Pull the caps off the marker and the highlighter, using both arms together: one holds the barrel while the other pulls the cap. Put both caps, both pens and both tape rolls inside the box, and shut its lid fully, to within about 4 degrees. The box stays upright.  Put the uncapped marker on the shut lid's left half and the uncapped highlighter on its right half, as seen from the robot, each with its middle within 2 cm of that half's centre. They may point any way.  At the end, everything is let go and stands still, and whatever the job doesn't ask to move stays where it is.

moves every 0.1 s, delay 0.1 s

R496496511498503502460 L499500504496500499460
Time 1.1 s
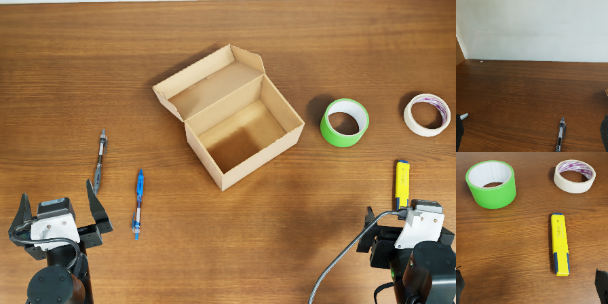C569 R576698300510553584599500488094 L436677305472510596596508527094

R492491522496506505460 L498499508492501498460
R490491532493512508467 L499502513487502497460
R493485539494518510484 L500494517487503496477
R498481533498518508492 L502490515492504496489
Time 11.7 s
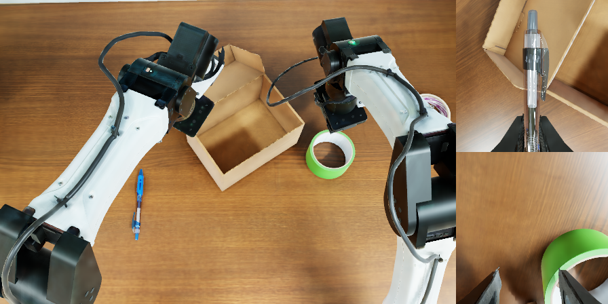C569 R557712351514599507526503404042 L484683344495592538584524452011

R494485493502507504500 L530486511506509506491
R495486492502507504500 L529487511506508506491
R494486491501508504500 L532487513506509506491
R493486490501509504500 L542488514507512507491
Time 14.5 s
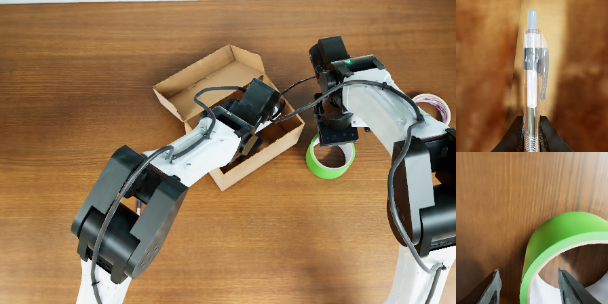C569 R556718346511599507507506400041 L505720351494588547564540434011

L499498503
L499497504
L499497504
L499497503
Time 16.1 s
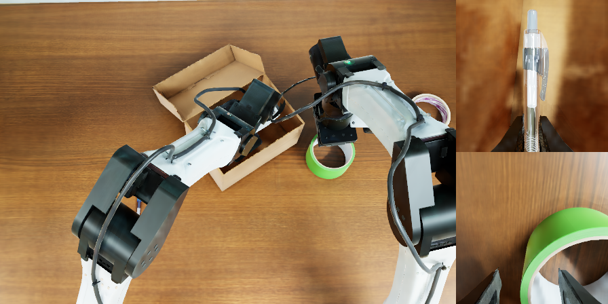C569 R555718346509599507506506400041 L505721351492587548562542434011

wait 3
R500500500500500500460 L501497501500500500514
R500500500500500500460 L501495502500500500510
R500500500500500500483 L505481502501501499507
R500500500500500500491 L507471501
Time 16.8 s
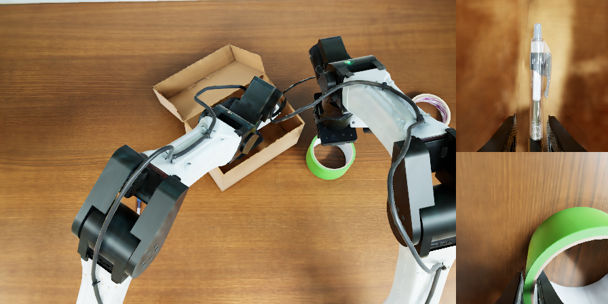C569 R555718346509599507505506400010 L506719352493587549563542435021

R500500500500500500491 L507473500
R500500500500500500491 L509463500502501498500
L508456496
L510446496502501498500
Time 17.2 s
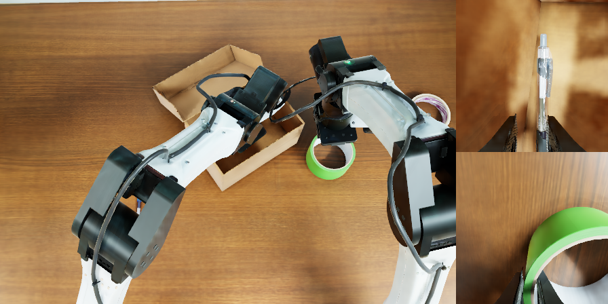C569 R555718346509599507505506400010 L506714353492587548562542434020

L512449498504501496500
R500493502 L508447494504498495500
R499487504501500500491 L500448487502496496500
R498483508 L498448485501495495500
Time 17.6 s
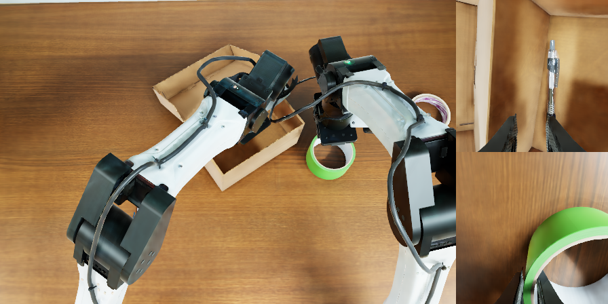C569 R555718346509599506506506400010 L507703353491588546562541433020

R498471510504499501491 L489459482502491493500
R497459512505499501491 L480473476501488491500
R498452511506499501491 L469488468497486492500
R497454514508499502491 L473498472496488494500
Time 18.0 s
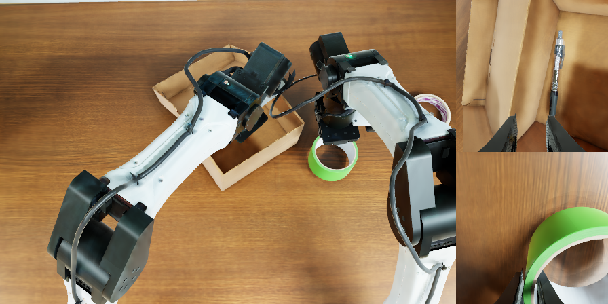C569 R555714344510599503506502400010 L503693348491588546569539439020

R497448513509496502491 L472502472495487493500
R498443511508494502491 L470504467494486492500
R498437510508492502491 L466503464494484490500
R498447512509493502491 L475499473497488491500
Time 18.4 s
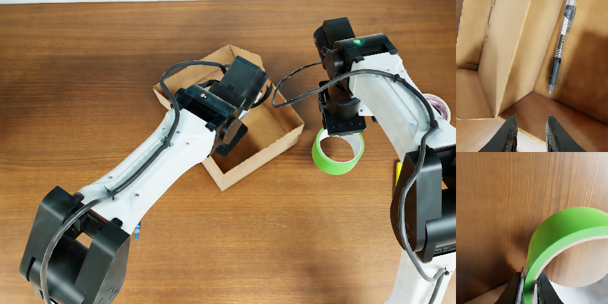C569 R555704345510599503508502400010 L493694340489591541577534447020

R494447511510491502491 L477499473497488491500
R491446508509489502491 L477501470496487491500
R488439507509488502491 L471502465495485490500
R489447508510490503491 L479500472497488491500
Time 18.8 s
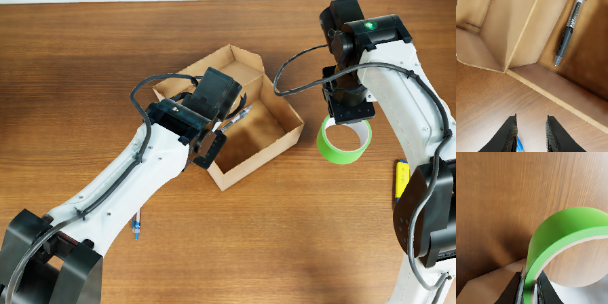C569 R555692346509599506514505401010 L485695334489592537586528457020

R477454509511488503491 L479503471496488491500
R467461508510487503491 L476508468495487491500
R458461509511486504491 L471510465495485490500
R454470511510487504491 L472512466496485490500
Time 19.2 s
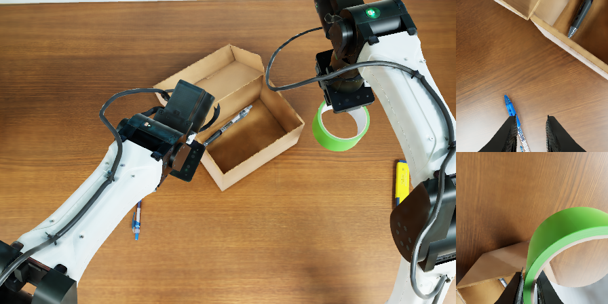C569 R548681348506599514524512404010 L476696326490594533592521468020

R454480510509488504491 L475514467496485489500
R453489510507489503491 L476518466495485489500
R465496508504492502491 L484514473496489491500
R464497511505493502491 L488514476496490492500
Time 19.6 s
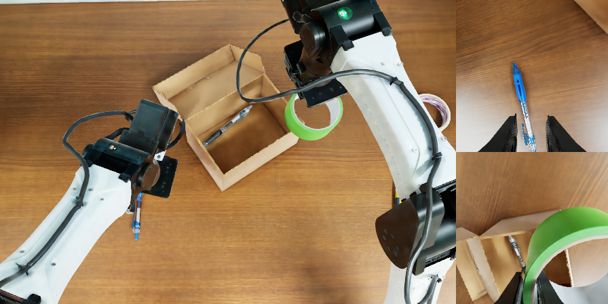C569 R535676350501598522535520409010 L467700318492595529598514483020

R461495513507493503491 L489516478496490492500
R453493514509492503491 L485519474496489491500
R464493511507494503491 L490515478497492493500
R465496511506494502491 L494510482498494493500
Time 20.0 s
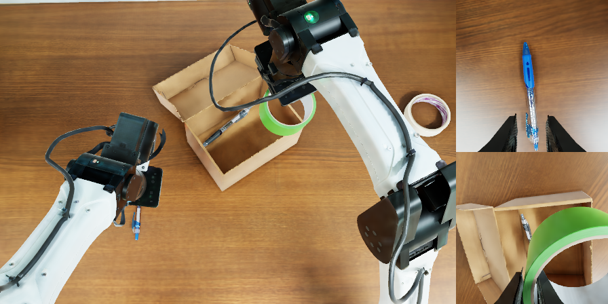C569 R523677352497597526542525413010 L461704314494596526599508493020

R463497514507493502491 L498508486498495494500
R455500515507491502491 L496508485498495494500
R464499510506492501491 L498507487498496494500
R479512508501494498491 L500505488499497495500
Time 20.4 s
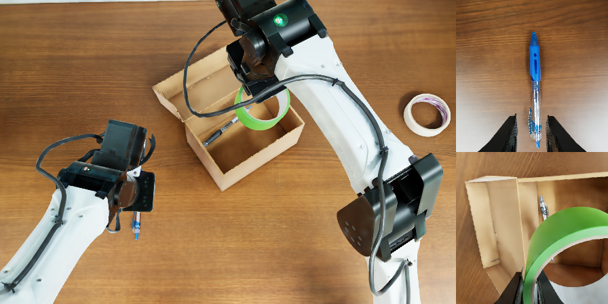C569 R511678354493595529548529417010 L459706312496597525600505498020

R492523508498494496491 L502504489499499496500
R495530508496494495491 L503503489499499497500
R501536505494495494491 L502503490499499497500
R504538504494497494491 L502503490499499497500
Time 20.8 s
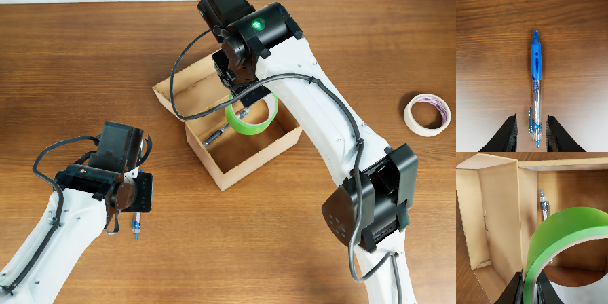C569 R508686355495597524552523418010 L459706311497597525600504499020

R507540503493498494491 L502503492
R512544503493499494491 L501502495
R516545504493499495491 L501501497
R518540504494500496491
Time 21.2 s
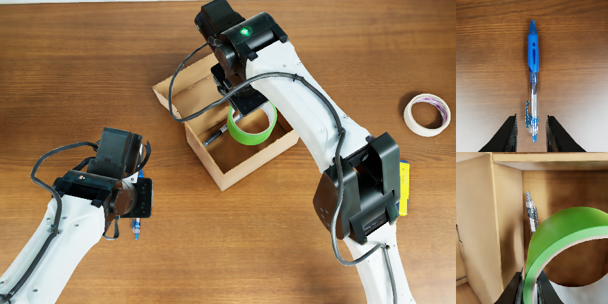C569 R509698354500599517555514417010 L459707309499597525600501500020

R516533504496499497491
R512528504497499498491
R509524503497499498491
R508521503497499498491
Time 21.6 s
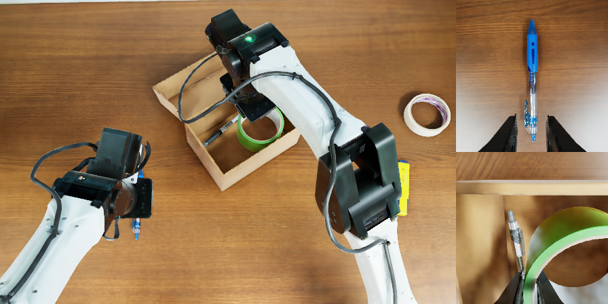C569 R514708355503599513554509417010 L460707309499597525600501500020

R507518503498499498491
R506515503
R505514503
R505514504
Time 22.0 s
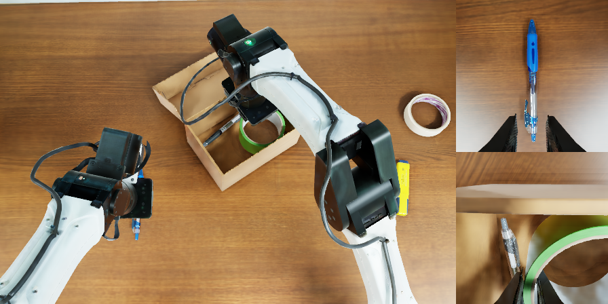C569 R515712355504599512555508417010 L460707309499597525600501500020

R504515504499498499491
R504516504
R504513503
R505510503
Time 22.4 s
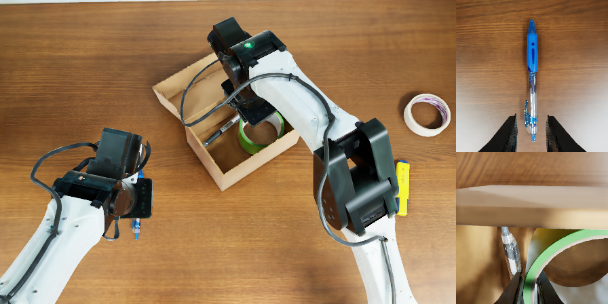C569 R514714356504599512555508417010 L460707309499597525600501500020

R505508503
R504507503
R504507503
R504507503
R503506502
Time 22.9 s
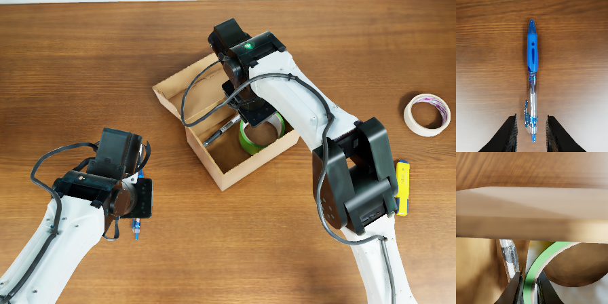C569 R515716356504599511556507417010 L460707309499597525600501500020

R502503502
hold
hold
hold
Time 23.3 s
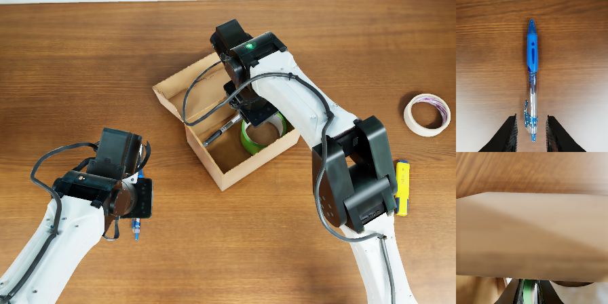C569 R516717356504599511556506417010 L460707309499597525600501500020

R499497501500500500517 L500500500500500500511
R499495502500500501517 L500500500500500500511
R497481503502500502513 L500500500500500500506
R495468505504500503500
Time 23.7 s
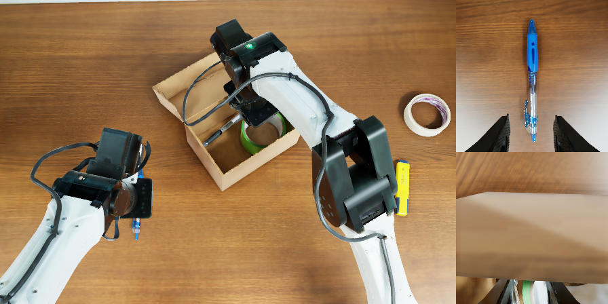C569 R516717356504599511556506418023 L460707309499597525600501500031

R495454504506500503500
R494444503507500504500
R494435502508500505500
R493440505509500505500
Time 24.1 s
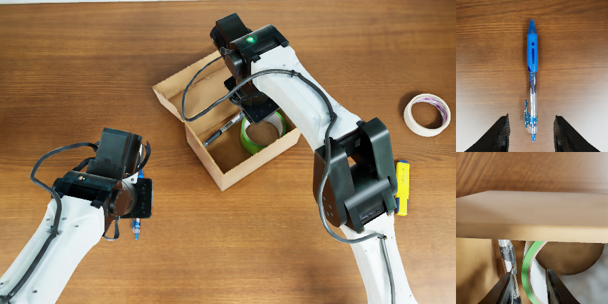C569 R516713356505599509556505418023 L460707309499597525600501500031

R503440507510500505500
R515443506508501504500
R526442506506501503500
R521448508507501504500
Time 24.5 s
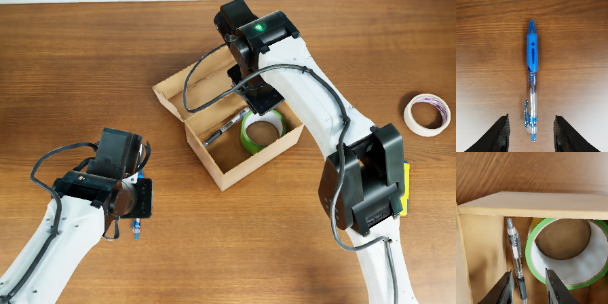C569 R519702356504599511556507417023 L460707309499597525600501500031

R525458507506500503500 L499504499499500500500
R530469502502499502500 L499508498
R538475499500499500500 L499511497498500500500
R531478499 L499509499
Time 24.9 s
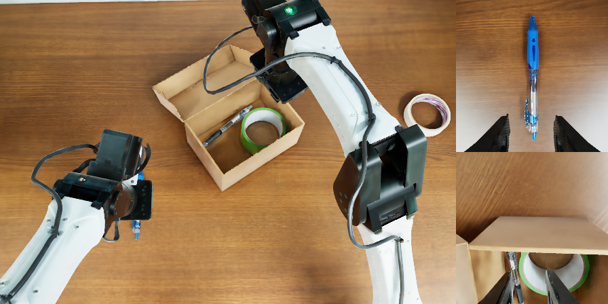C569 R528696359504599512554508416023 L459708308499597524600501500031

R531481497500499501500 L499510501
R532484496500498501500 L499512502
R538486496500498501500 L499514501
R530484497 L499512501
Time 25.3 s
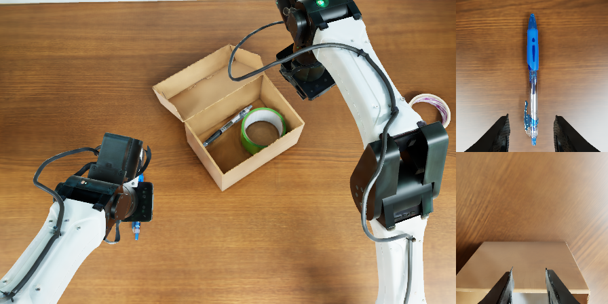C569 R541697359506600507554503416023 L459710308499597525600501500031

R529485500503498501500 L499512501
R529486502504498502500 L499513502
R536489502504498502500 L498515501
R527486501504499502500 L498513500
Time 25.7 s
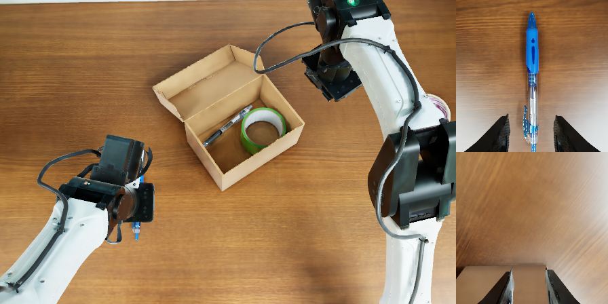C569 R552700360506600505553501415023 L459713309499597525600501500031

R527486501504498501500 L498512500
R527486502505497502500 L499513501
R534488503505498502500 L498515502
R527486502504498501500 L498513500
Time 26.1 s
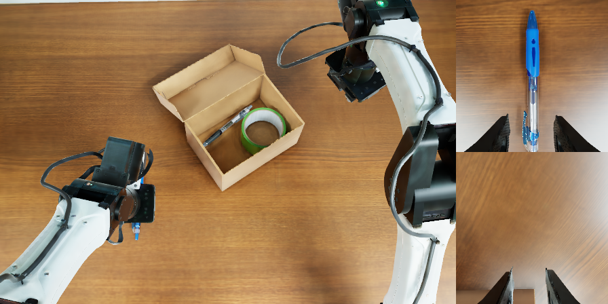C569 R563702361505600505553501415023 L459715309499597525600501500031

R527487502504498501500 L498512500
R527489504504497501500 L499513501
R534492504504498501500 L499515501
R527492502504499501500 L498512500
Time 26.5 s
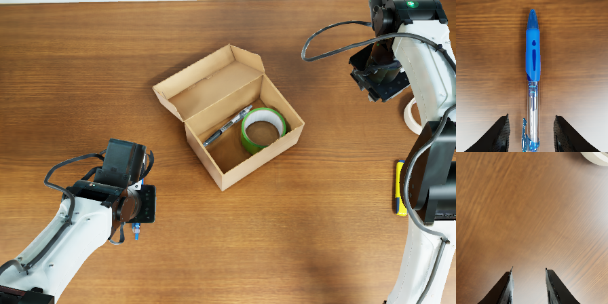C569 R574703362505600506553502415023 L459718310499597525600501501031

R527494503503498501500 L498512500
R527494505503498501500 L498512501
R533494510504498501500 L498514500
R527494511504498501500 L498511499
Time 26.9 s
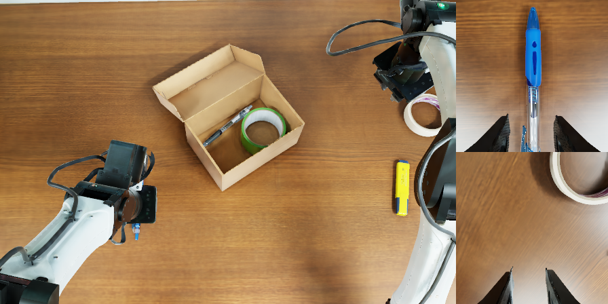C569 R585704362505600507553503415023 L459720310499597525600501501031

R523496512504498501500 L498510500
R518497512504497501500 L498510501
R517497512504498500500 L498511500
R517496511504499500500 L499510499
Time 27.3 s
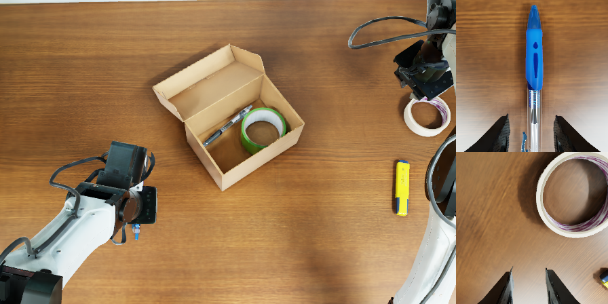C569 R594705364505600509553505415023 L459722310499597525600501501031

R514495510504499500500 L499509499
R510496509503499501500 L499507501
R508498508503498501500 L500507502
R506499506 L500507503499501501500
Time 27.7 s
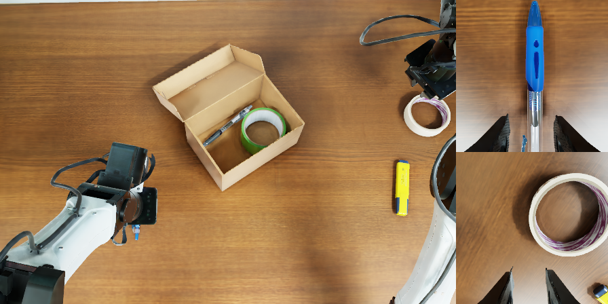C569 R599706365505599510553505415023 L459723310499597524600501501031

R505500505501499501500 L501506505
R505501504 L501505505501501500500
R504501504 L501504505
R502498503 L501504503
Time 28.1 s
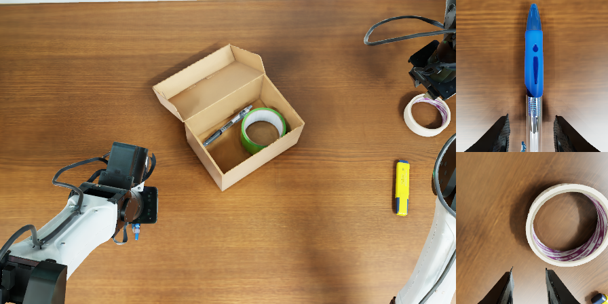C569 R601707366505599509554505416023 L459724311499597525600501501031

R500495504 L500505501
R499495504 L500505501
R499495505 L500505501
R499495504 L500503500
